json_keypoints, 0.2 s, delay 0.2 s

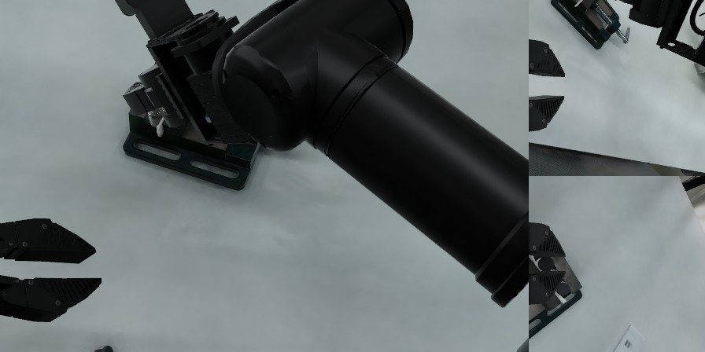R 621 130 98, 44 43 -79, 70 -71 0, 18. L 390 150 148, 32 -63 -71, -93 -36 -10, 24. Camera 165 -36 772, 47 5 -88, 10 -99 0
{"right": {"points": [568.6, 77.6, 192.9, 607.9, 143.0, 98.4, 634.5, 116.2, 98.4]}, "left": {"points": [352.0, 225.9, 232.8, 369.9, 142.2, 145.8, 410.6, 157.8, 150.2]}}

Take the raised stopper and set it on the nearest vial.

{"right": {"points": [570.5, 80.1, 180.6, 616.4, 139.0, 86.1, 630.4, 124.8, 86.1]}, "left": {"points": [351.8, 225.8, 232.8, 369.9, 142.1, 145.9, 410.4, 157.7, 150.2]}}
